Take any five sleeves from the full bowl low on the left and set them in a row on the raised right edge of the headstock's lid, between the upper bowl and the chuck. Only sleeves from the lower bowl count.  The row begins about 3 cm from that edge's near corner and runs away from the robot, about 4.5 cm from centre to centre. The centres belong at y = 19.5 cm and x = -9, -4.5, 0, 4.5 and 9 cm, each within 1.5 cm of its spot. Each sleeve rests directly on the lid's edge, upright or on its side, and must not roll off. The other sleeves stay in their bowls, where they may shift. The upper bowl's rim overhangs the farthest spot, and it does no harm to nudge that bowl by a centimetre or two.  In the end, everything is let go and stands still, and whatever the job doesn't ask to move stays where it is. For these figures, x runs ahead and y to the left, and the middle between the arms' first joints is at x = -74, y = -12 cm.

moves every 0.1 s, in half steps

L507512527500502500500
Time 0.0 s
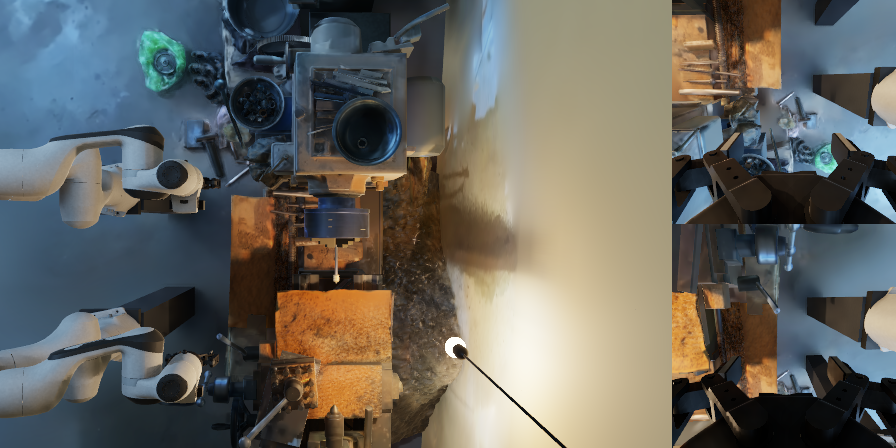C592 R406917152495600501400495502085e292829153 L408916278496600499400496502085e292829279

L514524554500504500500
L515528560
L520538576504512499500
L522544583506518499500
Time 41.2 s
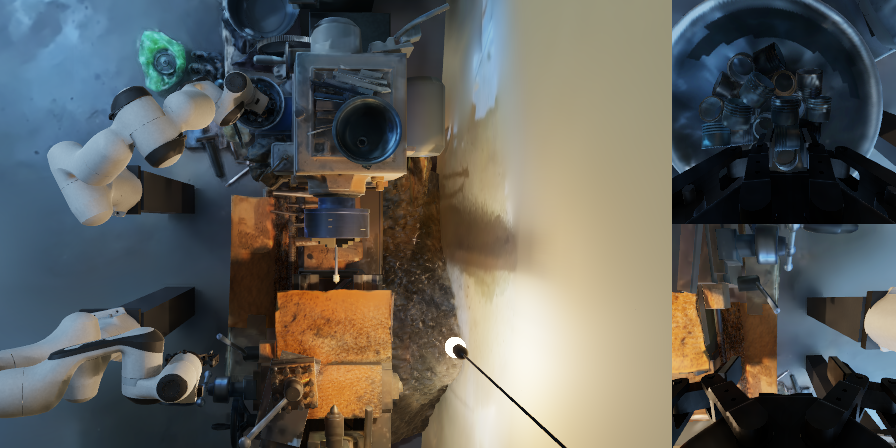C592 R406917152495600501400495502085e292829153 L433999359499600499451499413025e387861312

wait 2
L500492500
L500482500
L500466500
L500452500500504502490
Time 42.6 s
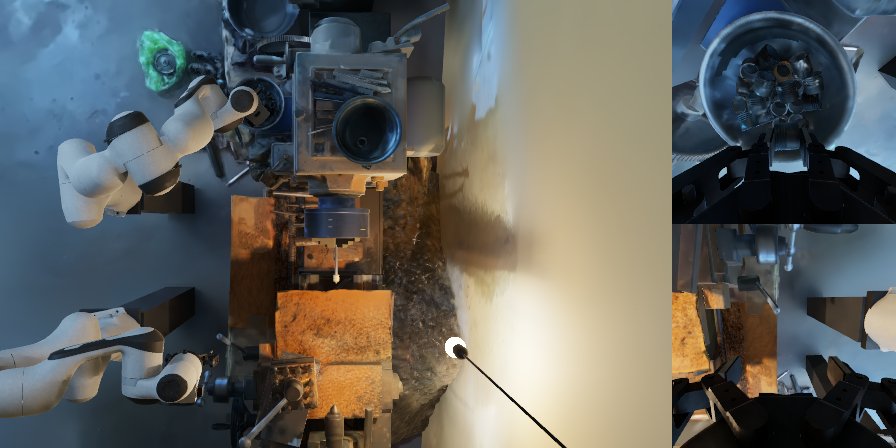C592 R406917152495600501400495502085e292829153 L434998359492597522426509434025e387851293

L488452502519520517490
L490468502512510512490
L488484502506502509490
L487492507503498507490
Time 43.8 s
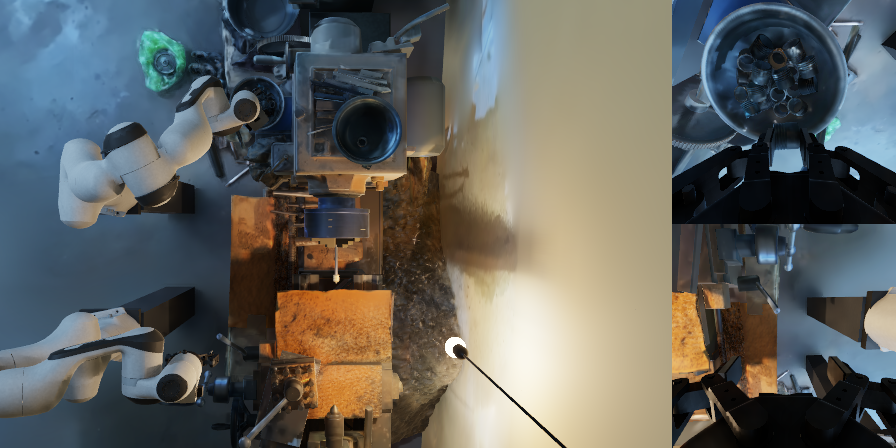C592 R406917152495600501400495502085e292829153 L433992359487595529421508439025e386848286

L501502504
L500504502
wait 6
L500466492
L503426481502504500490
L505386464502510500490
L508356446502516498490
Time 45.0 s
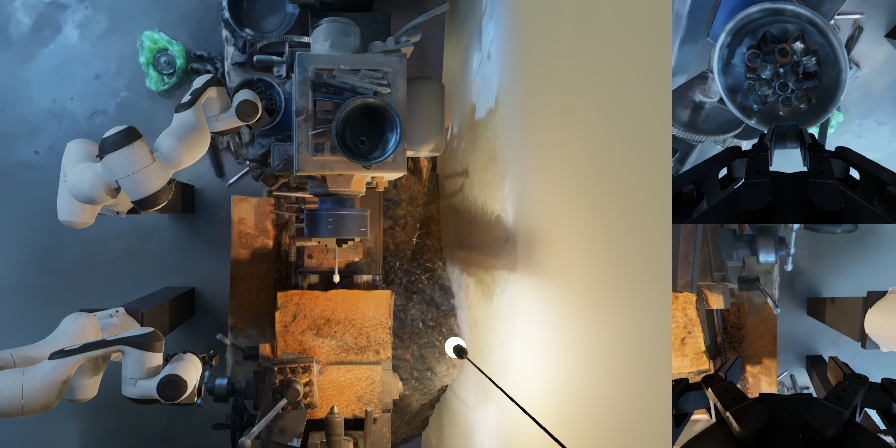C592 R406917152495600501400495502085e292829153 L435984359487593533419509442025e383845283

L507346428500524498490
L502348414498528498490
L501358406498536498490
L501366400498540500490
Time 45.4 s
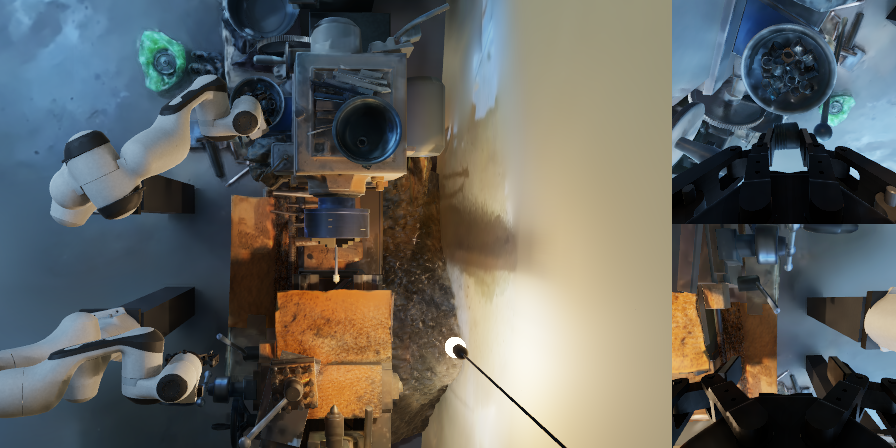C592 R406917152495600501400495502085e292829153 L439964353490592539412510454025e369834278

L506374393498544500490
L512380390496544501490
L515384387496546499490
L518386389496546501490
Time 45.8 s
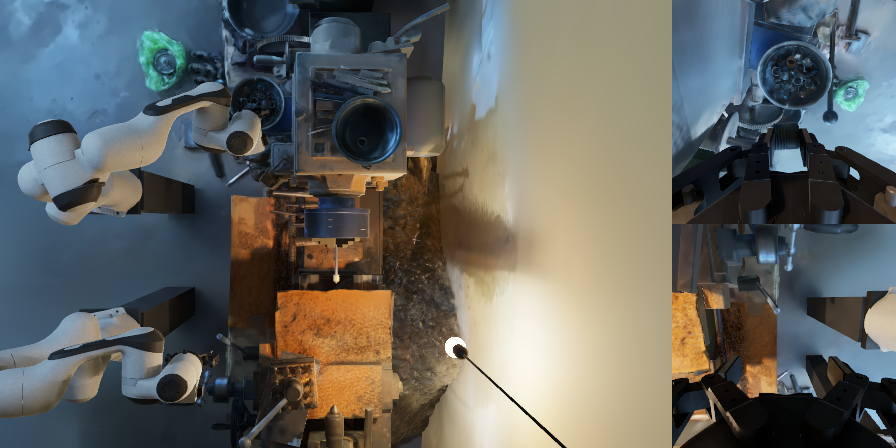C592 R406917152495600501400495502085e292829153 L444942339499590544403510478025e348825284

L520386388498548500490
L520386390498550502490
L523384394500552502490
L526382399503552504490
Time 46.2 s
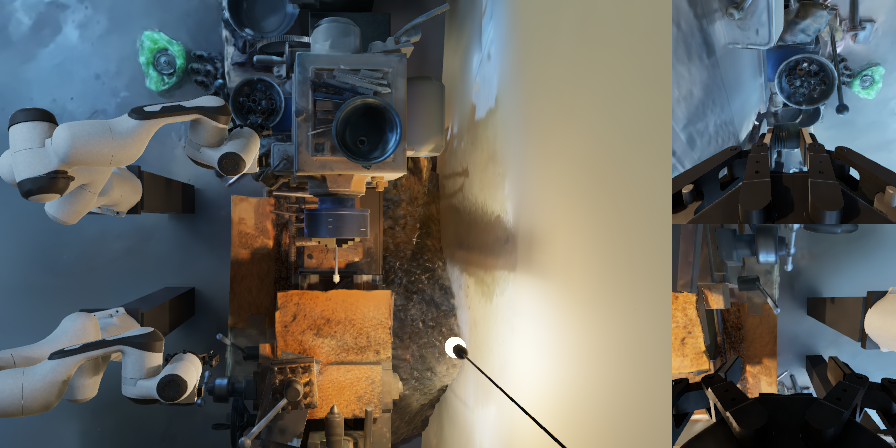C592 R406917152495600501400495502085e292829153 L450926325508589546400509500025e335823289

L534382402503554504490
L541384405505554505490
L554392408505554505490
L566400410507552507490
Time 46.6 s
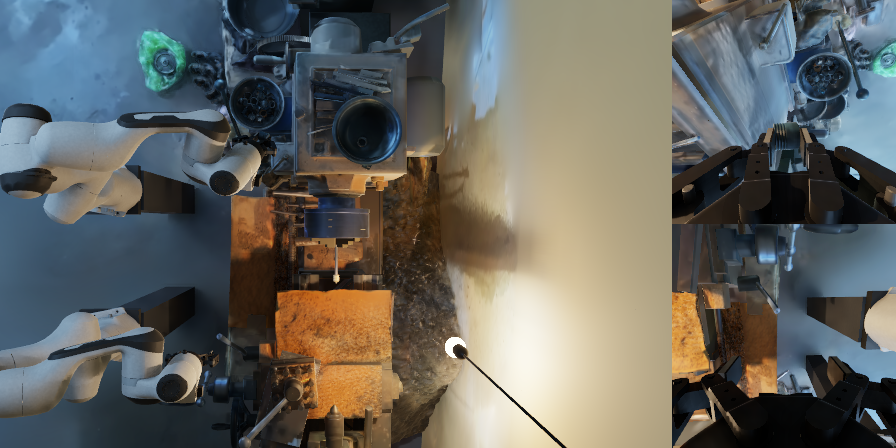C592 R406917152495600501400495502085e292829153 L458908312520587546404508526025e330823291

L573422421505548507490
L574444431503542507490
L576460441504538509490
L557480457501526508490
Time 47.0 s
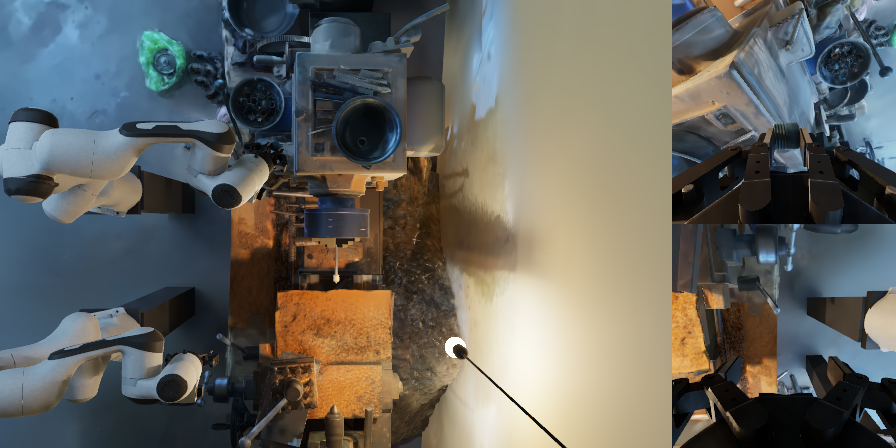C592 R406917152495600501400495502085e292829153 L468898303527585545410505544025e333823288

L568490461501526508490
L580496460501528506490
L596496457501534504490
L577498467498526502490
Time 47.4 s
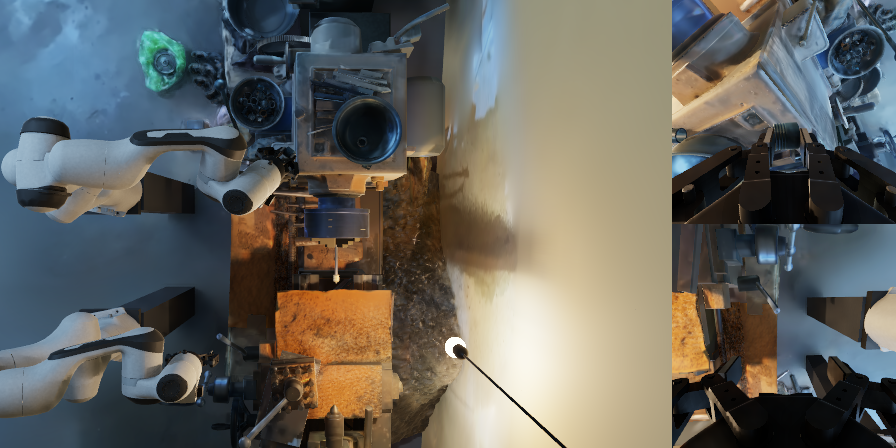C592 R406917152495600501400495502085e292829153 L476896299530585544415502553025e339823284

L582504472498524502490
L589508477498524502490
L603510476500528502490
L584510482500522502490
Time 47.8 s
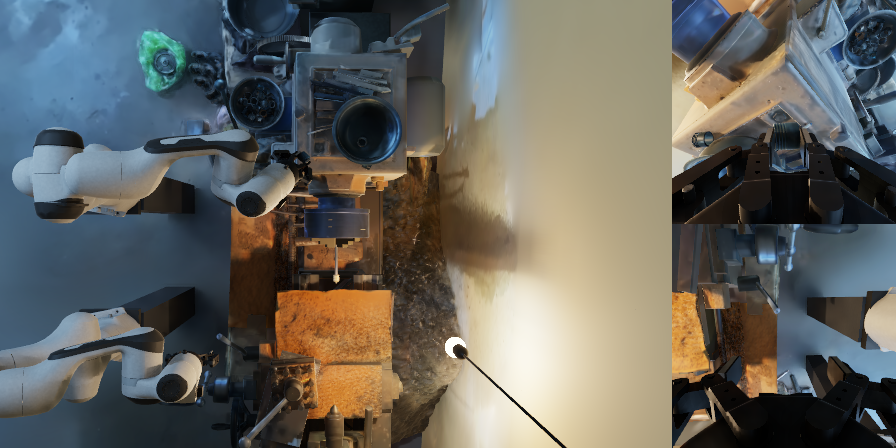C592 R406917152495600501400495502085e292829153 L488896296533585542422500562025e348825277

L589512485500518502490
L595514484500516500490
L607512484500518500490
L587510488500514498490
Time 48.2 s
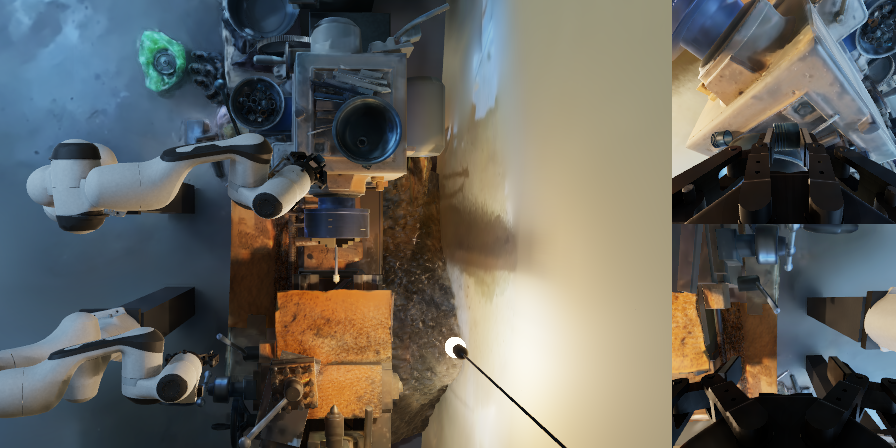C592 R406917152495600501400495502085e292829153 L499898294535584541426498567025e358829271

L591514485498512498490
L597516484498510498490
L605518484496508499490
L589514487498508498490
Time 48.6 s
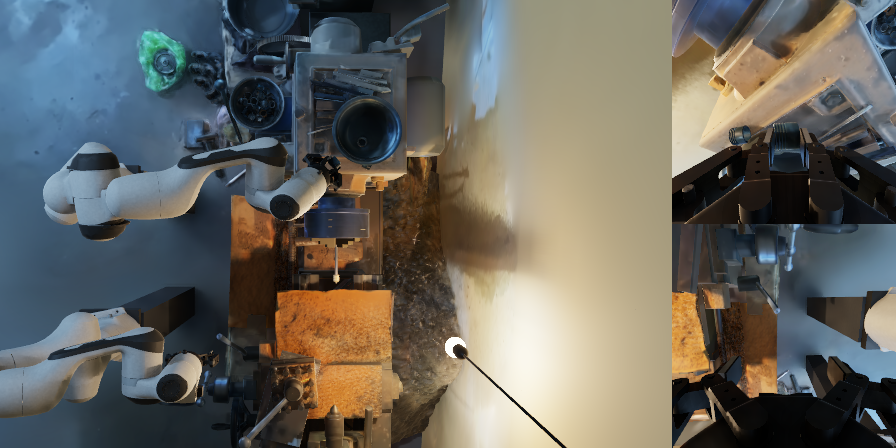C592 R406917152495600501400495502085e292829153 L510900293536584540427498569025e368834266

L578526491498506498490
L562532494498506500490
L554534494496506501490
L548532495496506499490
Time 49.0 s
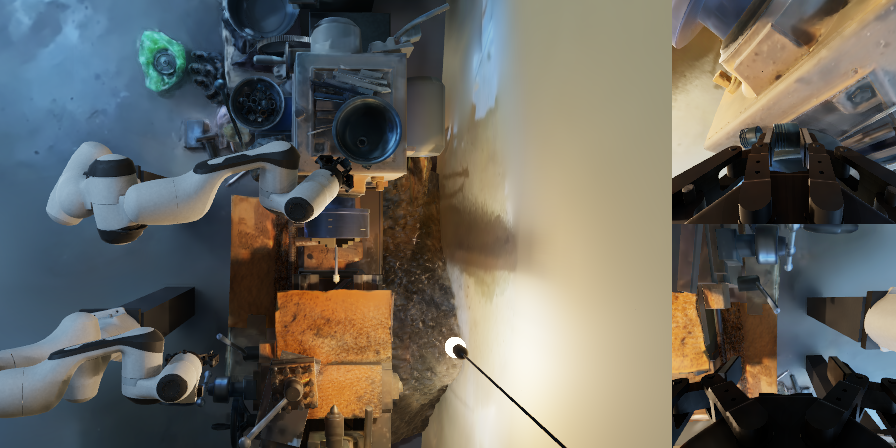C592 R406917152495600501400495502085e292829153 L517905293536584541428497569025e375840264

L538522495494506499490
L530518496493506497490
L524516496493506497490
L522516496493506497490
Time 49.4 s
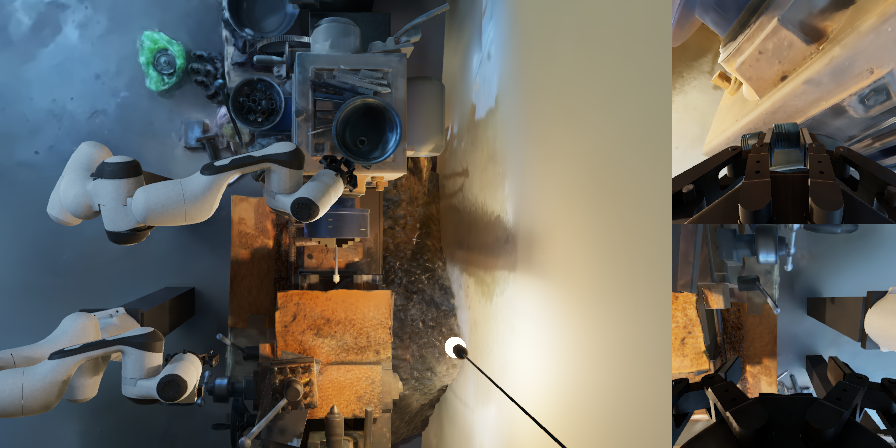C592 R406917152495600501400495502085e292829153 L519908293535584542427496569025e378842263

L519516494493506497490
L519516492493506497490
L519518492493506497490
L517516493493506495490
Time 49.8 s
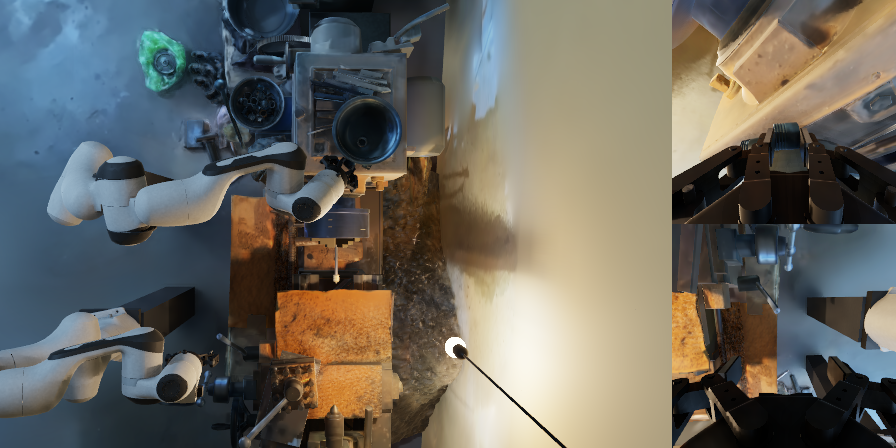C592 R406917152495600501400495502085e292829153 L520911293534584542428495569025e379843263

L517510493493506495490
L515506493493506495490
L513504493493506495490
L511502494493506495490
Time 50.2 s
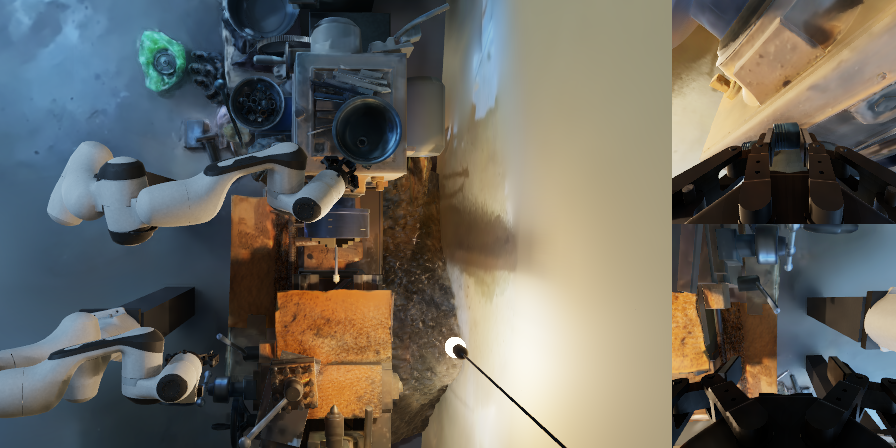C592 R406917152495600501400495502085e292829153 L520911293535584542428496569025e380844263

L511502494493504497490
L507504495494504499490
L506502497
L504502497
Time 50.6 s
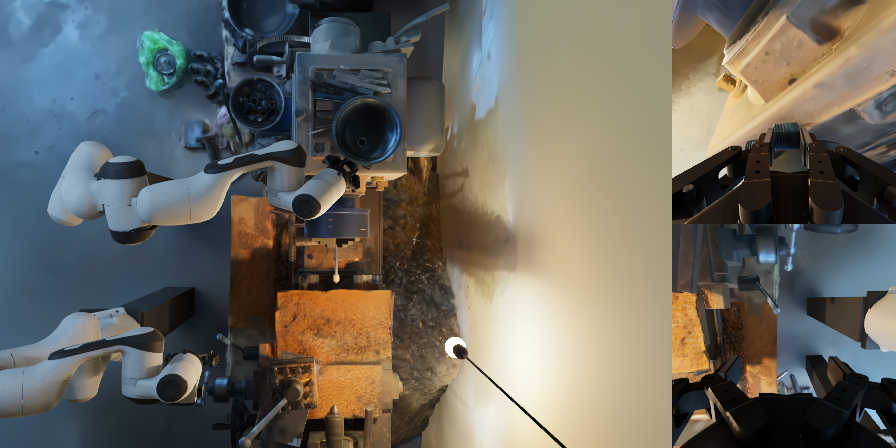C592 R406917152495600501400495502085e292829153 L522911293537584539429499570025e380844264

L501502496
L499502496
L499502496
hold
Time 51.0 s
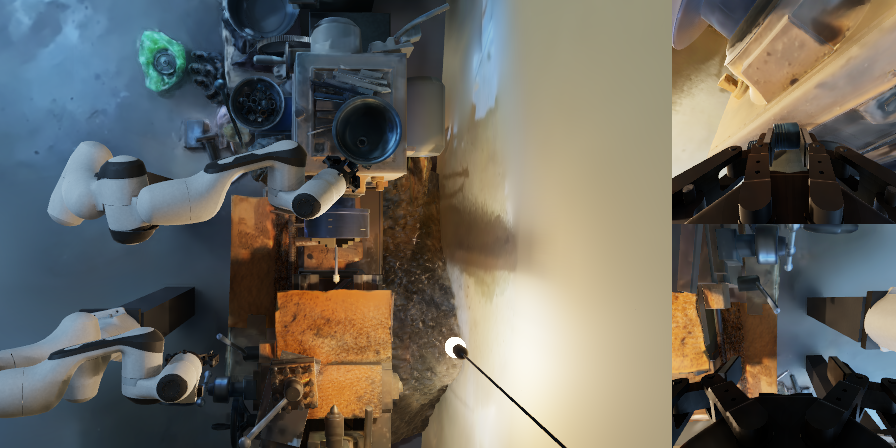C592 R406917152495600501400495502085e292829153 L522911292537585538429499571025e380844264

hold
hold
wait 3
L498502500500500500514
L498502500500500500511
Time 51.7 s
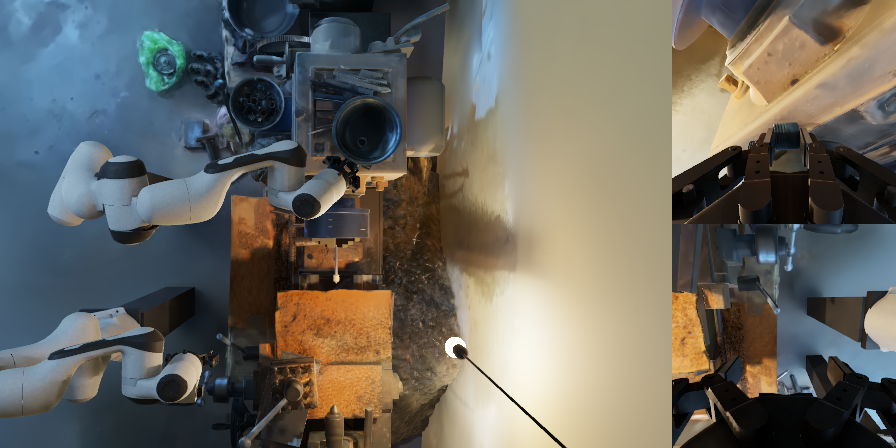C592 R406917152495600501400495502085e292829153 L522911292537585538429499571025e380844264

L498502500500500500511
hold
L498496502
L498492502
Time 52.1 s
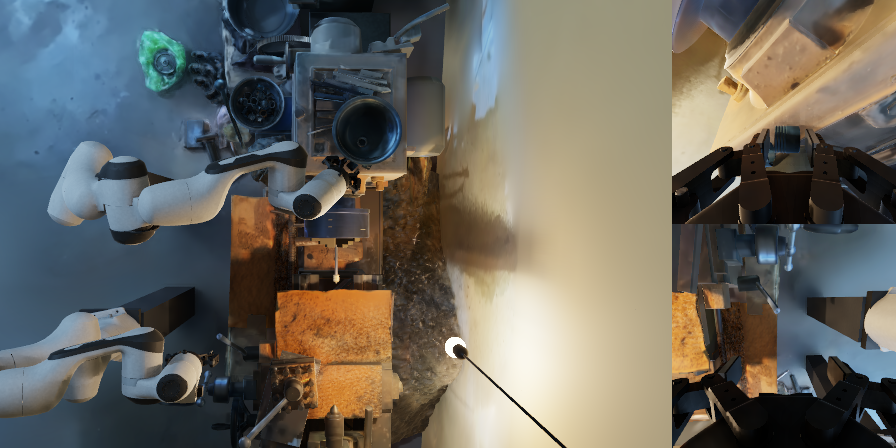C592 R406917152495600501400495502085e292829153 L522912292537585538429499571036e380844264

L498492502
L498492502
L498492502
L498492502
L498494502
L491480498
L486466492
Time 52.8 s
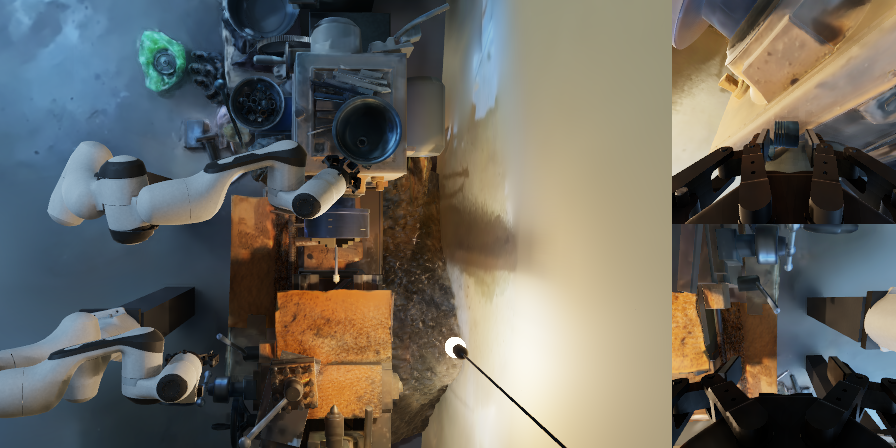C592 R406917152495600501400495502085e292829153 L522911292537585538429499571036e380844264

L459444487
L432426484
L405438492
L384454500501498506500
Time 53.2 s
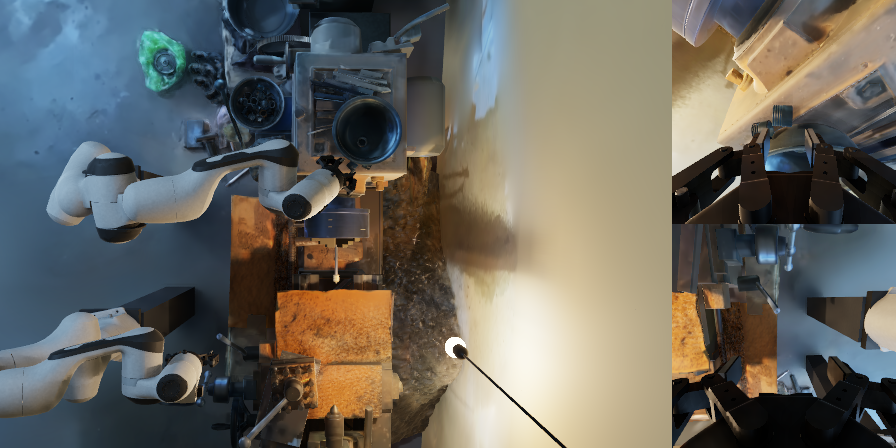C592 R406917152495600501400495502085e292829153 L517900291539584537430501572036e373838265

L373476508500496508500
L398494507499496506500
L398502509497496507500
L394506510497494507500
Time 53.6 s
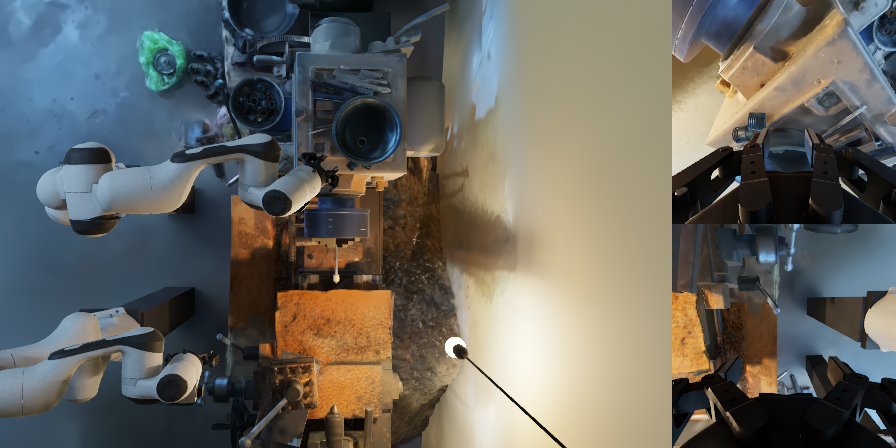C592 R406917152495600501400495502085e292829153 L504897292537585536429501571036e362830270

L386504511496494509500
L406502508497496507500
L402500508495496507500
L396502511495494507500
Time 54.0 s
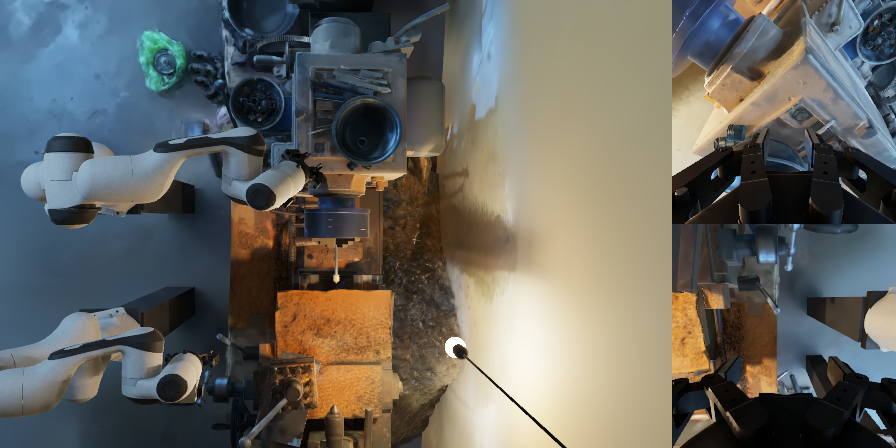C592 R406917152495600501400495502085e292829153 L492897294534587534428501570036e352826275

L386504513494494509500
L408502509495494507500
L407508514495494507500
L406514518495494507500
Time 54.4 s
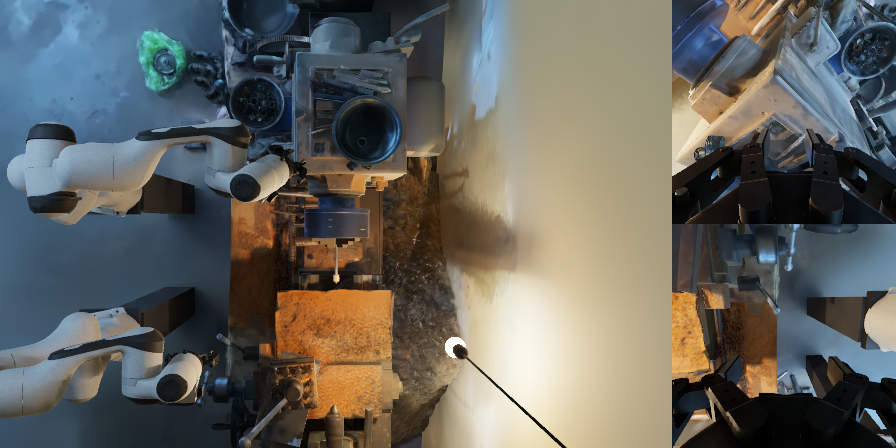C592 R406917152495600501400495502085e292829153 L481897297531590531427502568036e342823281

L397522524495494507500
L416518520497494507500
L418526528497494507500
L418534532495494507500
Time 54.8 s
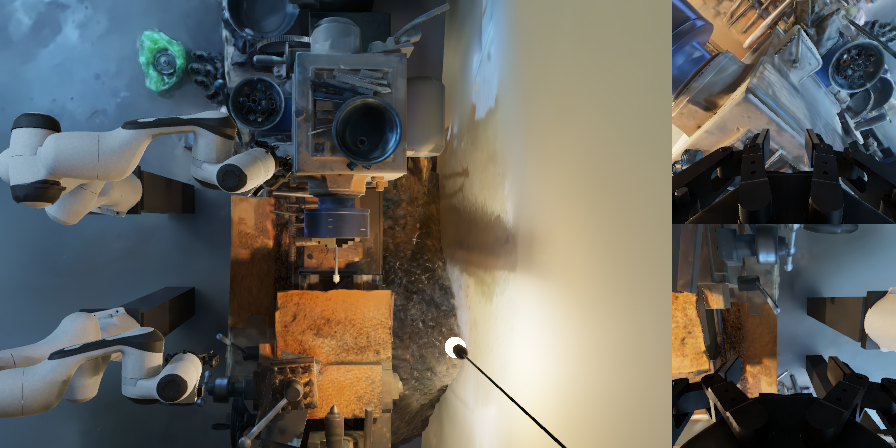C592 R406917152495600501400495502085e292829153 L470900300527592528425502566036e334823287

L414544541495492507500
L431536533497494505500
L438544536497496505500
L446552539497496505500
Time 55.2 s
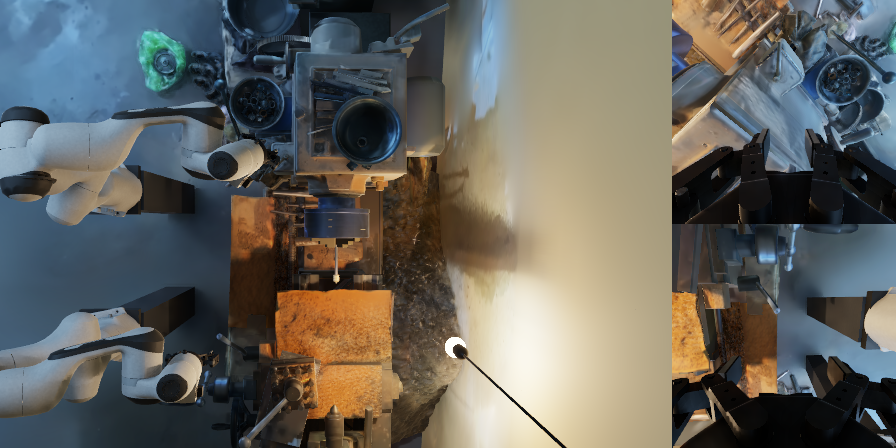C592 R406917152495600501400495502085e292829153 L460906305523594525423502563036e329823290

L448564547497496505500
L462552538
L469556540496498503500
L473560542494500503500
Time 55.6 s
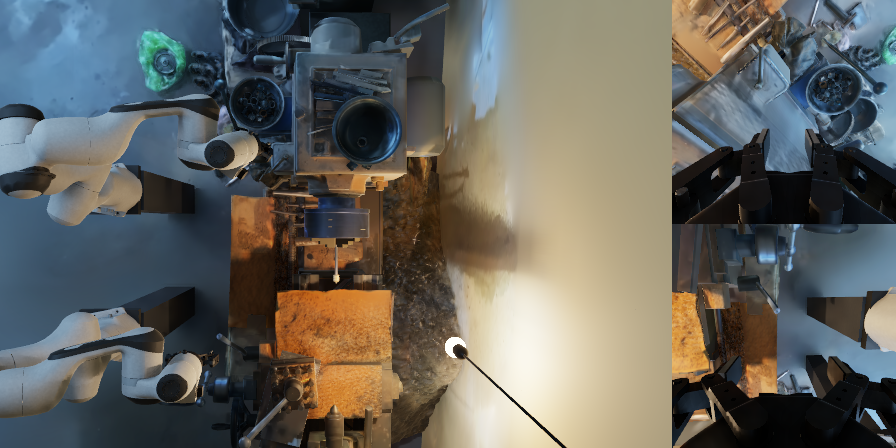C592 R406917152495600501400495502085e292829153 L455915311519595523421501561036e327823291

L472572548493498505500
L481560538494498503500
L485566539495498505500
L489572541493498505500
